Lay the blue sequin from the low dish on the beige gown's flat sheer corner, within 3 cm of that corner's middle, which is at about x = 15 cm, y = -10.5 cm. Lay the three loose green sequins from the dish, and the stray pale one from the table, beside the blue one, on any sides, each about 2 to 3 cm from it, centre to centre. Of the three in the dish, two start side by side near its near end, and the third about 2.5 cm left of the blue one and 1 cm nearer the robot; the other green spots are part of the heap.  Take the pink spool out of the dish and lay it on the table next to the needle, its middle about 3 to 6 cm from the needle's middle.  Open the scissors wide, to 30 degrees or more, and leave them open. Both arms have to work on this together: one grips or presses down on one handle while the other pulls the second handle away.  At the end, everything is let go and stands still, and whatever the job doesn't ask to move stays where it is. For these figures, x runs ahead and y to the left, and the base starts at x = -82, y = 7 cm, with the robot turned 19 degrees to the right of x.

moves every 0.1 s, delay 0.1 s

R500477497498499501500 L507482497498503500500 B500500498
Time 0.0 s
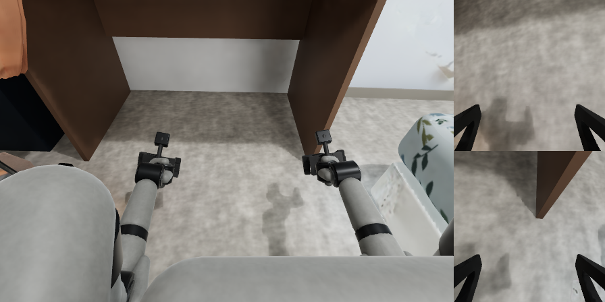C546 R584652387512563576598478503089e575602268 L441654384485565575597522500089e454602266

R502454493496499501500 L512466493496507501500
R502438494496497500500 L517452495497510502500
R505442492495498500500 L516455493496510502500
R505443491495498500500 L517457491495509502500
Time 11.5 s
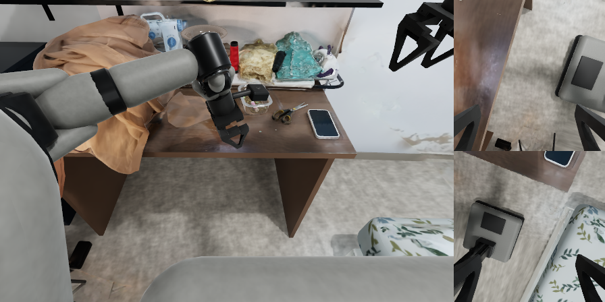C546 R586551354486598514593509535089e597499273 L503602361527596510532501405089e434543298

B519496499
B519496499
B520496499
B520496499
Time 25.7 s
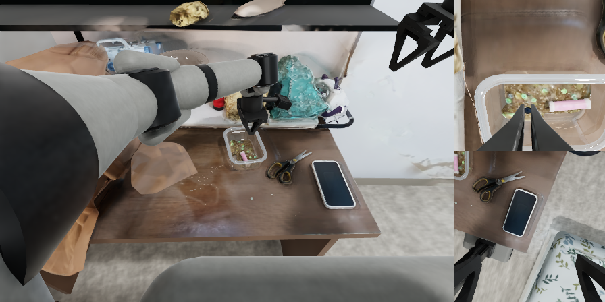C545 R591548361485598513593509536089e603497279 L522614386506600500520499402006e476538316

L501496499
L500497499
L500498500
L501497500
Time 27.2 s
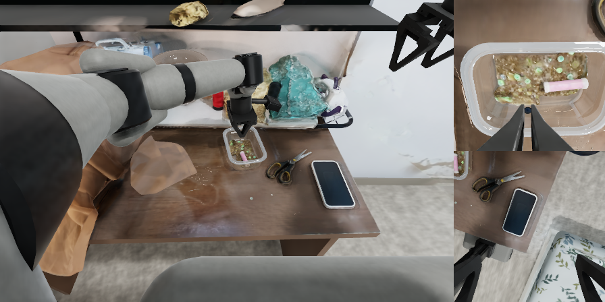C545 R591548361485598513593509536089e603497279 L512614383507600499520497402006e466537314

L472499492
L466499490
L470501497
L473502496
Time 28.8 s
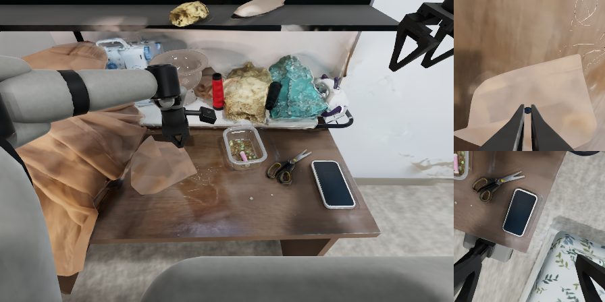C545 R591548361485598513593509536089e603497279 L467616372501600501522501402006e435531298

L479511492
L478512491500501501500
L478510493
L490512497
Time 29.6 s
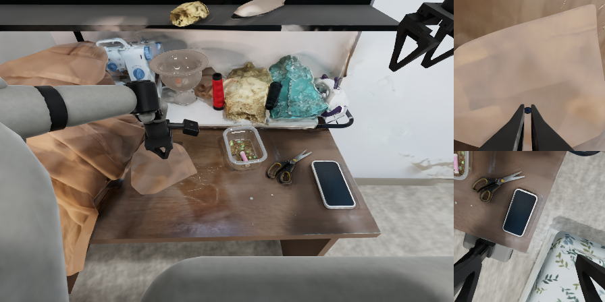C545 R591548361485598513593509536089e603497279 L457623368500600500522500402006e431532295

L499509502
L500509502
L500506502
L499505502
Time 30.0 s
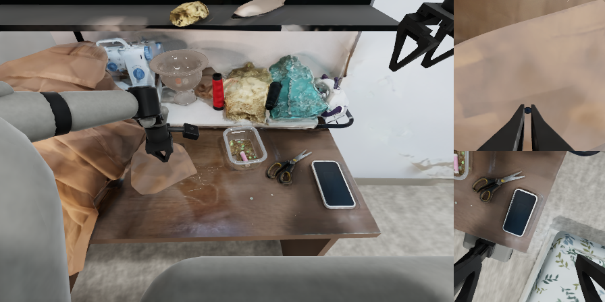C545 R591548361485598513593509536089e603497279 L457626368500600500522500402006e431534295

L499505502
L499504502
L500503502
L500501503
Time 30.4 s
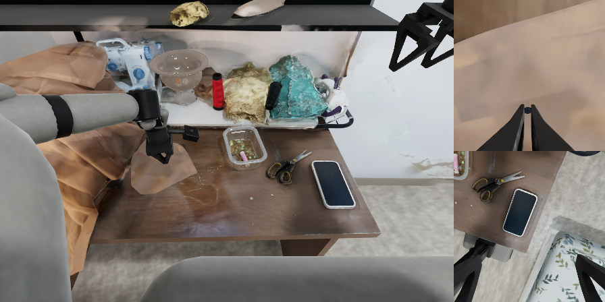C545 R591548361485598513593509536089e603497279 L457628368500600500522500402006e431535295

L500501503
L499501502501500500512
L499500502501500500512
L499500501500500500508
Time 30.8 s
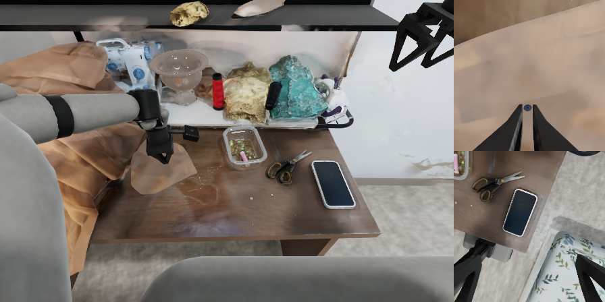C545 R591548361485598513593509536089e603497279 L457628368500600500522500402013e431535295

hold
hold
hold
hold
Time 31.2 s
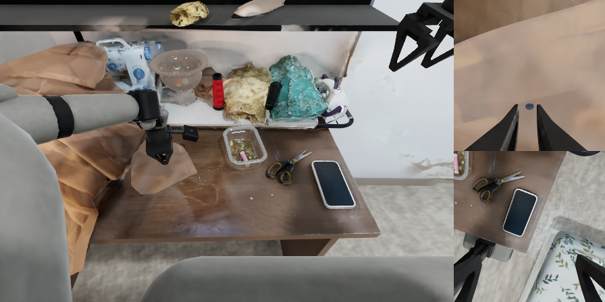C545 R591548361485598513593509536089e603497279 L457628368500600500522500402017e431534295

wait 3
L504481501
L507462502
L521464506
L530477509502500501500
L538492506
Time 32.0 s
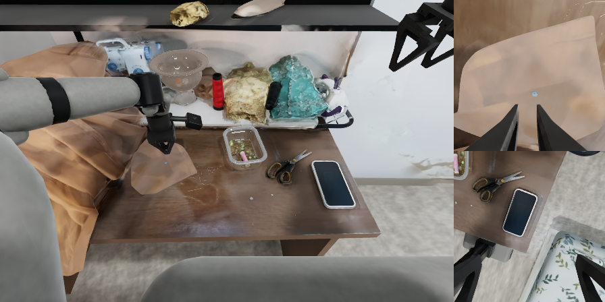C545 R591548361485598513593509536089e603497279 L462617372499600503522503403017e433531296

L530498500
L527496502
L527495504
L535494507500500500500
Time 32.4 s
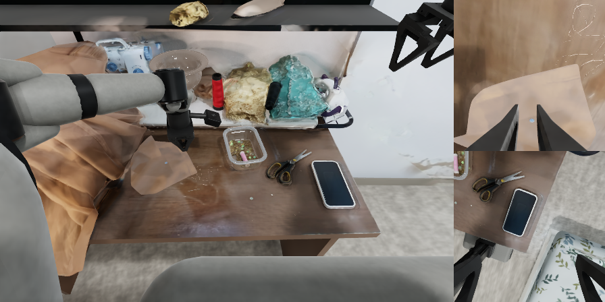C545 R591548361485598513593509536089e603497279 L473617372500600501521501402017e437532301

L528494505
L524494506
L525493507
L532492509501499501500
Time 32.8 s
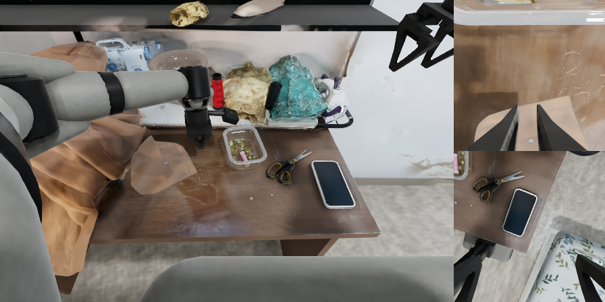C545 R591548361485598513593509536089e603497279 L485616375500600501520501402017e444534305

L529493505
L526495506
L526497508
L531497509
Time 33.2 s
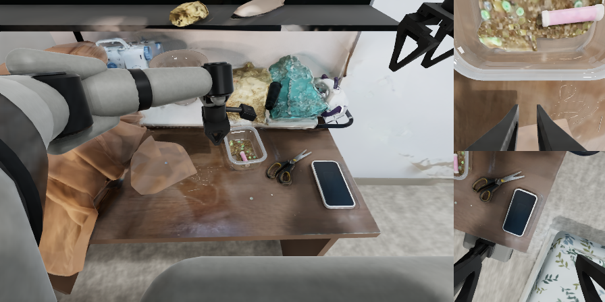C545 R591548361485598513593509536089e603497279 L497615378500600503520503402017e454536310

L540498506
L534499505
L526499505
L521499504
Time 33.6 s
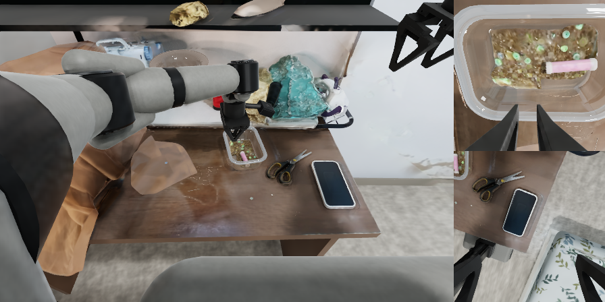C545 R591548361485598513593509536089e603497279 L511615381500600503519503402017e464537314

L511499502
L505505500
L501509499
L500512499
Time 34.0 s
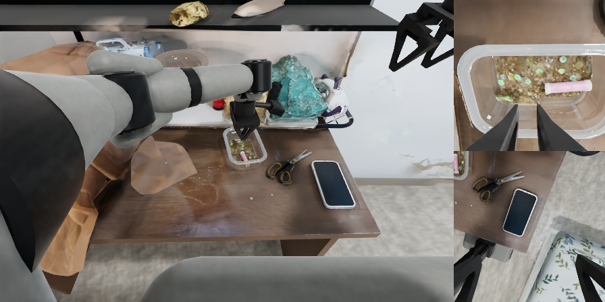C545 R591548361485598513593509536089e603497279 L515616382501600503519503402017e469539315

L501509500
L502507501
L502506501
L501506501
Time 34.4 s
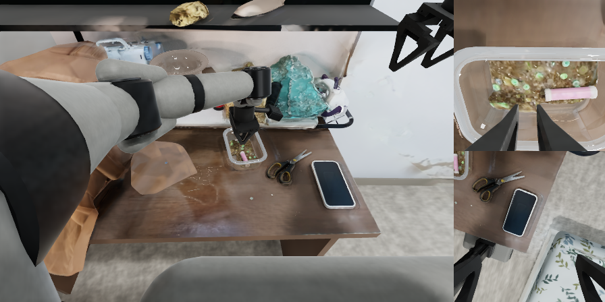C545 R591548361485598513593509536089e603497279 L515620382500600502520502402017e470541315

L501506501
L501503501
hold
hold
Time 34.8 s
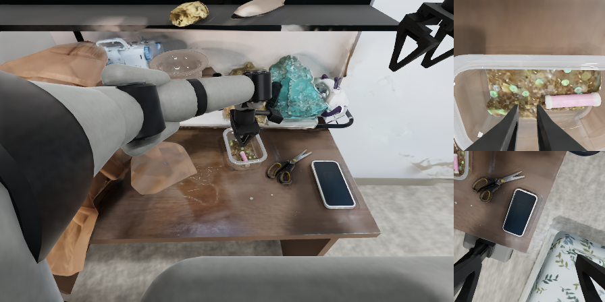C545 R591548361485598513593509536089e603497279 L516621382500600502520502402017e471542315

L499499502
hold
hold
hold
hold
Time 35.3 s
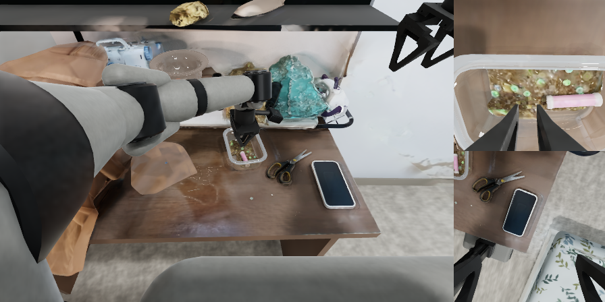C545 R591548361485598513593509536089e603497279 L515621382500600502520502402017e471542315

L500502500
L501505501
L501507501
L501507501
L501507500
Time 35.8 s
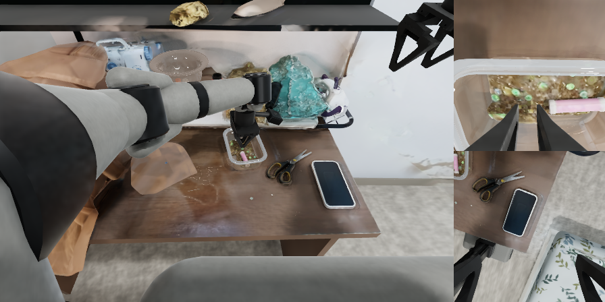C545 R591548361485598513593509536089e603497279 L516623383500600502520502402017e472543315

L501507500
L501506499
L500505499
L500503500
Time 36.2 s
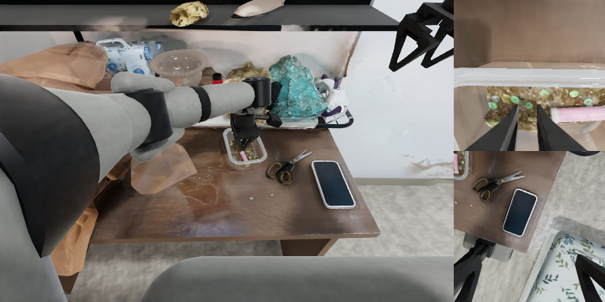C545 R591548361485598513593509536089e603497279 L516626383500600502520502402017e473545315

L500502500
L500501500
L501501500
L500502500
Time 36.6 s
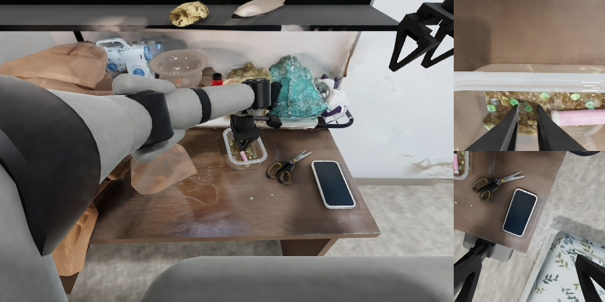C545 R591548361485598513593509536089e603497279 L516627383500600502520502402017e473545315

L500502500
L500502499
hold
L500501500
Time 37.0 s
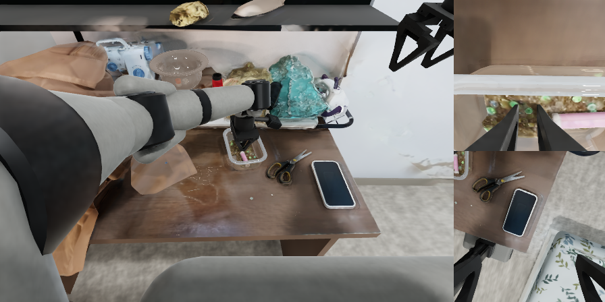C545 R591548361485598513593509536089e603497279 L516628383500600503520503402017e473546315

L500502500
L500503499
L500503498
L500500500
hold
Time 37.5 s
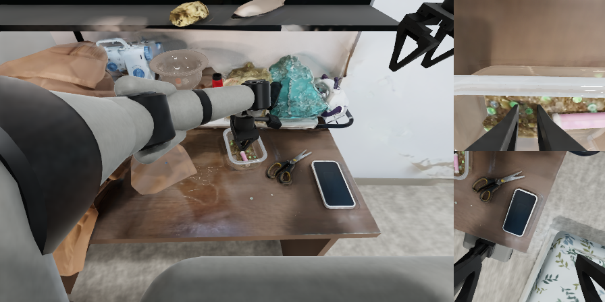C545 R591548361485598513593509536089e603497279 L516628383500600503520503402017e473546315

hold
hold
L500500499500500500490
L500500499500500500490
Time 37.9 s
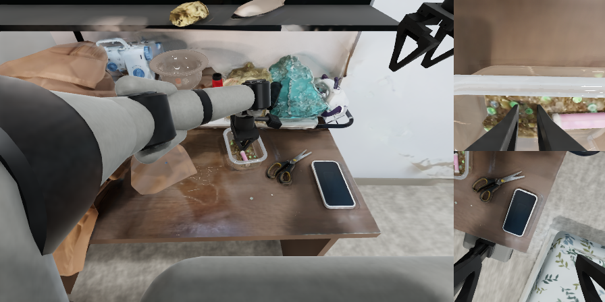C545 R591548361485598513593509536089e603497279 L516628383500600503520503402014e474546315

hold
hold
hold
hold
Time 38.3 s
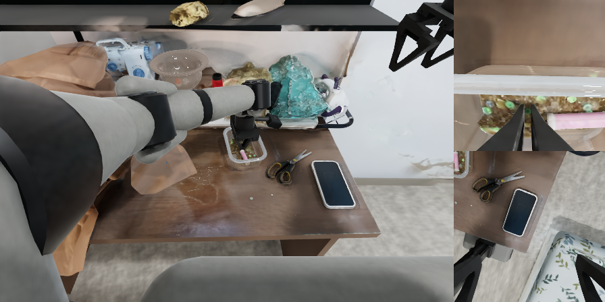C545 R591548361485598513593509536089e603497279 L516628383500600503520503402006e473545315

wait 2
L500493500
L500487500
L501474501
L499466501
L499464503
L499468502
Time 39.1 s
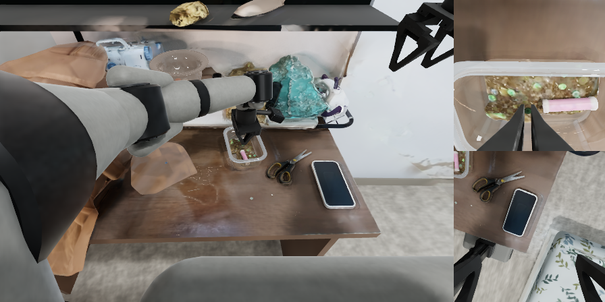C545 R591548361485598513593509536089e603497279 L517618383501600503520503402006e472541315

L498481500
L498490500
L498496499
L500497499
